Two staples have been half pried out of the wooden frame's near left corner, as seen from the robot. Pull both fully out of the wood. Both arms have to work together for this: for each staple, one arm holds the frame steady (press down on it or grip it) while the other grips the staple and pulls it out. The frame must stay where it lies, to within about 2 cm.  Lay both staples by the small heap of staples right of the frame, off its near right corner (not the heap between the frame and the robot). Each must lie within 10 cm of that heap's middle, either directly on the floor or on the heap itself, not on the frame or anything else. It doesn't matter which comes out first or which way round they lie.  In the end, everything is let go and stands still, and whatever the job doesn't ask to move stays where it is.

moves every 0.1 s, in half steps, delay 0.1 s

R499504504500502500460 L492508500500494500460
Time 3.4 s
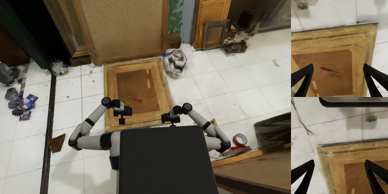C559 R542785366498600498400498495089e606728310 L454777377500600503400500496089e400720311

R496508507501502501460 L484516499500490500460
R497512511500504500460e499490510 L476522499500488500460
R495512511499504501475e499482513 L477522498500488500468e493470490
R498504517501504501490 L479520499500488500484e494466492
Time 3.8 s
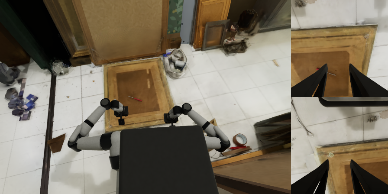C559 R542788366498600497400498496034e606728311 L452780377500600502401500489033e399720310

R498504520504504501500 L473514505500486503500
R493512516501506501500 L469512512503482503500
R490516516500506503500e495490514 L473518505501482501500
R492516514501506501500e495484514 L473524499500482500500
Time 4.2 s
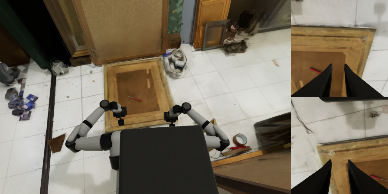C559 R542790369498600498400498498028e605727313 L448784377500600502402500479022e398717308

R496504521504506501500 L479518499500486500500
R498508526503508500500 L479516499501486501500
R495518523501508501500 L480518500501484501500
R491520521501508501500e490504513 L479522499500482500500
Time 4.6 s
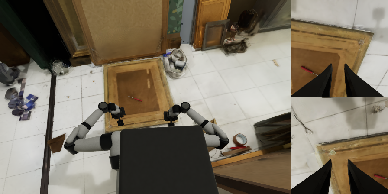C559 R543793373499600500400499502028e604727315 L444788377499600502405500468022e397717306

R492522520503510500500e492498514 L479522499500482500500e498488493
R493508519504506501500 L483512500501490501500e498488496
R491504521503506503500 L482510502500488503500
R491514521501508501500 L479510508501484501500
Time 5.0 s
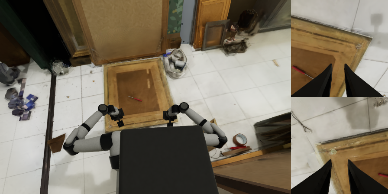C559 R543796376500600501400500507028e602728316 L441792376500600501409500458022e397716304

R492522523503510500500 L476518502500482500500
R490522519501510501500e490510510 L473522499500480500500
R492516509500506503500e493498510 L480514500500486500500
R492512514501506501500 L483514500500488500500
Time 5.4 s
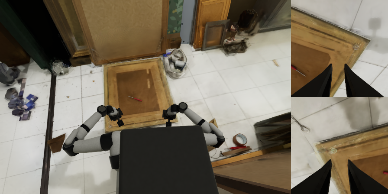C559 R542801379501600502401500512028e601730318 L438795377499600501415500448022e396716303

R494510527506510500500 L482516502500484500500
R491520524503510500500 L476520499499480501500
R491522521501510501500 L477520498500480500500
R492516511501508501500 L484514499500488500500
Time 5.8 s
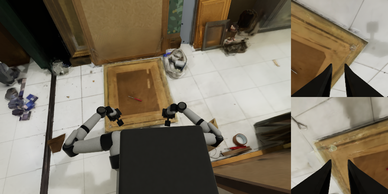C559 R542803384501600505402501518028e599732319 L435798378499600502421500439022e396716302

R493518510501508501500 L486514497500488500500
R492520514501508501500e490508510 L483518498500484500500
R490524519501510501500e486510512 L480522495499482499500
R491522521501510501500 L480524495497482500500
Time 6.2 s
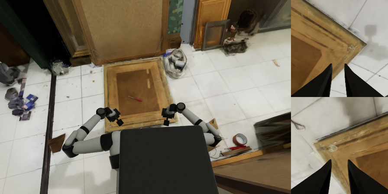C559 R542807386503600505403502523028e598735320 L432801378499600502427501431022e396717302

R489508520503508503500 L486514497497488500500
R489510517503508503500 L489514497499488499500
R491516521504510501500 L486518497500482500500
R491522524504510501500 L483522498500480500500
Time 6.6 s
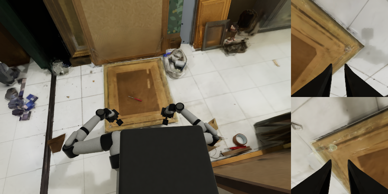C559 R542810390504600506404502528028e596737322 L429804378498600501435500424022e396718301

R489524520503510503500 L484524496499482499500
R490516513500508503500 L487514499499488499500
R489514514500508503500e489506509 L489516497499486499500
R492518520503510503500e487508510 L489518500500484497500
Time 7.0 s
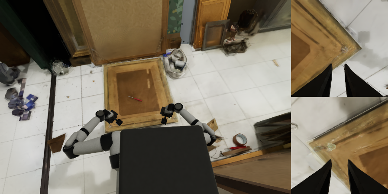C559 R541814393505600507406502533028e593741323 L426807378498600501444499417022e396719301

R491520521504510501500 L484524499500482497500
R488520521504510501500 L483522498500480500500
R488514513501506501500 L491514497500488500500
R489516512500506503500 L493516499500488497500
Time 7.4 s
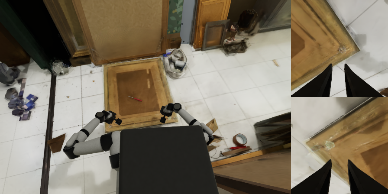C559 R541817397506599509408502539028e591743324 L423811378498600500454500411022e396721300

R490522516501508501500 L489522500500484497500
R490524519503510503500 L482524499499480499500
R486524517503510503500 L484524499500480500500
R492516511501506501500 L492514500501488499500
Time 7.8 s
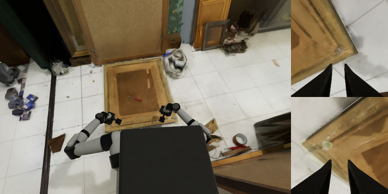C559 R541821400507599510410502543028e588745325 L421815377499600500464499407022e396723300

R490516513501506501500 L492516500501490499500
R492520517503508503500 L486522500501484499500
R490524519503510503500 L483528500499480499500
R490524519503508503500 L483526500499482499500
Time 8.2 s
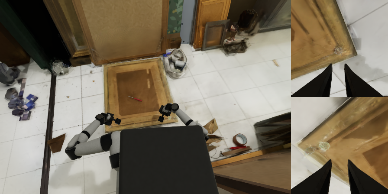C559 R541825402508599511412503547028e585748326 L419819377499600500473500404022e397725300

R490516513502506504500 L489516503501488499500
R490512510500506503500 L490516502501488499500
R492514511501506501500 L489520503500486500500
R492514511 L487524502500486500500
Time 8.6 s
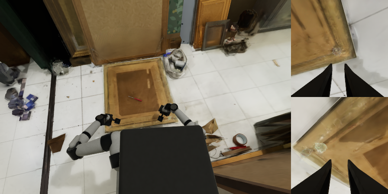C559 R540829404509599511413502550028e582750327 L417823377500600499483499402022e397728300

R490512510502504504500 L489522500501488499500
R493512510 L487518502501488499500
R493510510503504503500 L489516503500488500500
R493508507 L493514504500492500500
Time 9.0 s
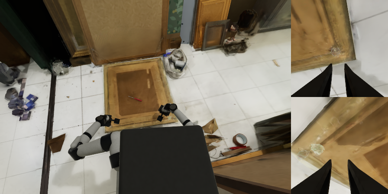C559 R540831406509599511414502551028e580751328 L414827377500600499491499400022e398731300

R492508506 L496512502500494500500
R494508503 L493512502
R494508503 L493512502
R493506504 L493512502501498501500
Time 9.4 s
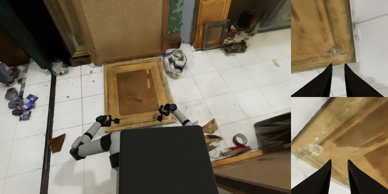C559 R540833406509599512414502552028e579752328 L414830377501600498495498400022e399733301

R494506503 L493510504
R494506503 L493508504503498500500
R494506503 L493508504
R493506502 L493508502501498501500
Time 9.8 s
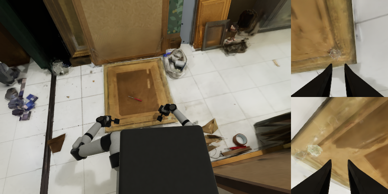C559 R540834407509599512415502552028e579752329 L413832377501600499497499400022e400735301

R492506503 L496510502
R492506503 L496510502
R493506502 L493510502501498501500
R493504502 L494510503
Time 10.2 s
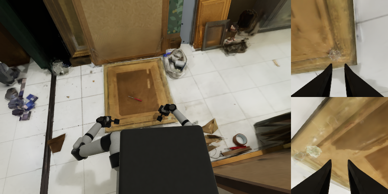C559 R540835407509599512415502552028e578752329 L413834377501600499498499400022e400736301

R494506503 L493508504501498501500
R494506503 L493508504
R493504502 L493504504
R490500502 L494502503
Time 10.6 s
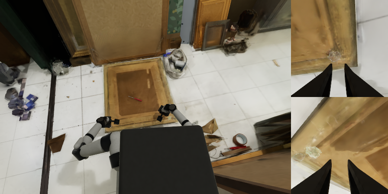C559 R540835407509599512415502553028e578752329 L413835377501600498499498400022e401737301

R493500502 L494500503
R493500502 L494500503
R494502500 L494500503
R496504499 L494500503
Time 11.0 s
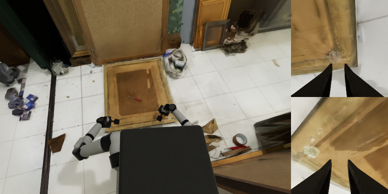C559 R540835408508599512415501553028e577753329 L413836377500600499499499400022e401737301

hold
hold
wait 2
R500504500 L499502501
R501510499499502499500 L496506502
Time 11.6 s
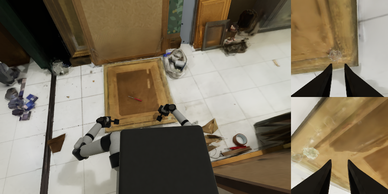C559 R539836407508599512415500553028e577753329 L412836377500600499499499400022e401737301

R501512499 L496508502
R499512499 L497506503
R499506501 L499504501
R500506500 L501506501
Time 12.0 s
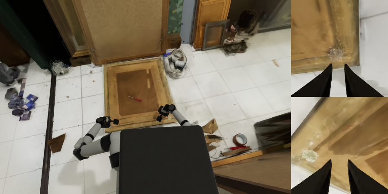C559 R540838407509599511415501553028e576754330 L411837378500600499499499400022e401738301

R500506500 L503508500
R500506500 L504512498
R497508500 L503512500
R497504500 L503508500
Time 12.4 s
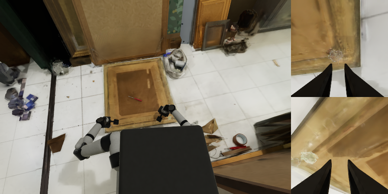C559 R540839407509599512415501553028e575754330 L411838378500600499499499400022e402739302

R499504499 L503506500
R500506500 L501508501
R500506500 L503508500
R500506500 L504506498
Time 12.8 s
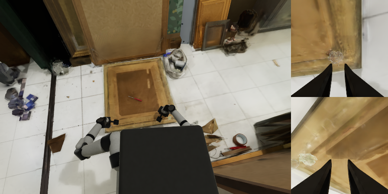C559 R540840407509599512415501553028e575754330 L410840378500600499499499400022e403740302

R497506500 L503506500
R497508500 L501508499
R499506499 L501506499
L504504498
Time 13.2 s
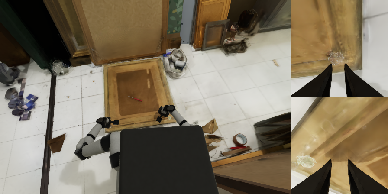C559 R539841407509599512415501553028e574755330 L410840378499600499499499400022e403741302

L504504498
L504504498
L503504497
L503502497
L503502497
hold
R500504500
R500506500
R500506500
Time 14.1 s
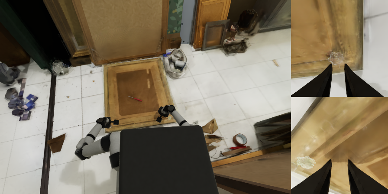C559 R540842407509599512415501553028e574755330 L410841378500600500499500400022e403741302

hold
hold
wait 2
R500504500
R500506500
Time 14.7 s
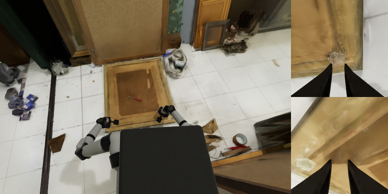C559 R539843407509599511415501553028e573755330 L410841378500600500499500400022e403741302

R500506500
R500504500
R500504500
R500504500
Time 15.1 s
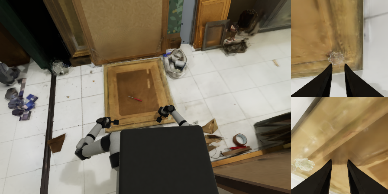C559 R539843407509599511415501553027e573755330 L410841378500600500499500400022e403741302

R500504500
R500504500
R500504500
R500504500
R500504500
R500504500
R500504500
R500506500
R500504500
R501504499
R500504497
R500504497 L500504500
R501504499 L500508500
R499504499 L501508501
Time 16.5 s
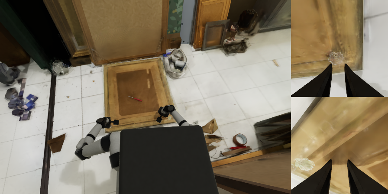C559 R539843407509599511415501553027e573755330 L410841378499600499499499400022e403741302

R500504497 L504504501
R501504499 L506502503501500499478
R500504500 L506500503501500499478
R499504499 L504500504501500499492
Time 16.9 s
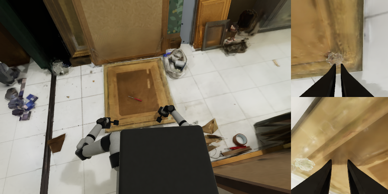C559 R539843407509599511415501553027e573755330 L410842378499600499500499400005e403742302

R500504497 L502498504
R500504497 L502498504
R500504497 L504498504
R501504499 L504494504
R501504499 L502490504
R500504497 L502484504
R499504499 L502478504
R499504499 L503470506
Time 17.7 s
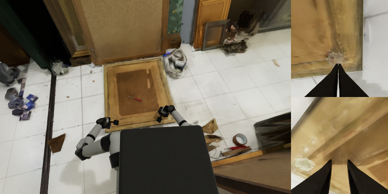C559 R539843407509599511415501553027e573755330 L410841378500600500499500400001e403741302

R500504497 L499468504
R500504497 L494464503
R500504497 L484458502
R500506497 L483454506
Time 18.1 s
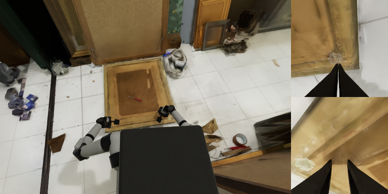C559 R539843407509599511415501553027e573755330 L413836377502600500499500400001e401738301

R501504499 L486456506
R501504499 L487470505
R499504499 L487484505
R500504497 L489492503
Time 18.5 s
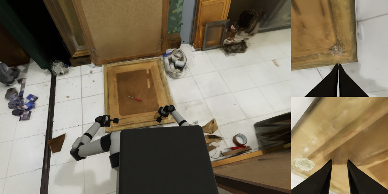C559 R539843407509599511415501553027e573755330 L412831378501600500499500400001e399734300

R500506497 L490492502
R499504499 L490492502
R499504499 L490492502
R500504497 L493494504
R501506499 L496496504
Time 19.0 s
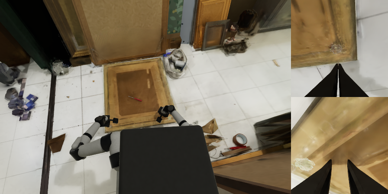C559 R539843407509599511415501553027e573755330 L411830378500600500499500400001e399733300

R500506497 L499498501
R500504497
R500504497
R499504499
